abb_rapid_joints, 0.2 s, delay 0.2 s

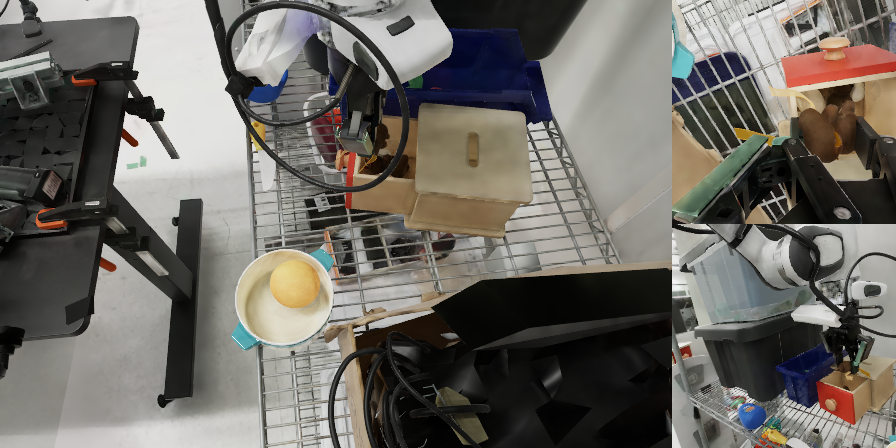R joints 7 42 -18 -90 20 135 -1, 722 -92 160, 11 3 -99, 31 95 6, 41. Camera 658 -428 584, 3 45 -89, 100 -6 0
MoveAbsJ [7.0,42.2,-17.9,-90.0,20.1,135.3,-1.5], vmax, fine, tool0;
g_MoveTo 40.8;

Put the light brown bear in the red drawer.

MoveAbsJ [10.1,50.3,-20.9,-77.7,21.0,128.6,21.9], vmax, fine, tool0;
g_MoveTo 0.6;
